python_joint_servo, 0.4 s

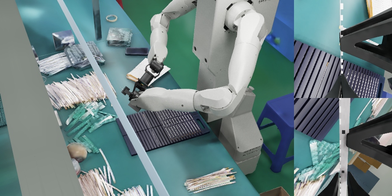R joints -26 -39 63 113 75 -26 45, 537 -7 151, 79 29 -54, 30 58 76, 12. L joints 64 43 -89 -87 58 49 48, 522 46 136, -31 -58 -75, -79 -28 54, 1. Camera 1083 1425 1556, -29 -67 -68, -92 40 0
right.servo_j([-0.451, -0.679, 1.108, 1.970, 1.303, -0.448, 0.791])
right.gripper.move(0.012)
left.servo_j([1.111, 0.747, -1.556, -1.514, 1.019, 0.861, 0.842])
left.gripper.move(0.001)

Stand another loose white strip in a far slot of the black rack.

right.servo_j([-0.463, -0.693, 1.108, 1.992, 1.286, -0.416, 0.828])
right.gripper.move(0.023)
left.servo_j([1.171, 0.741, -1.637, -1.509, 1.019, 0.840, 0.860])
left.gripper.move(0.000)
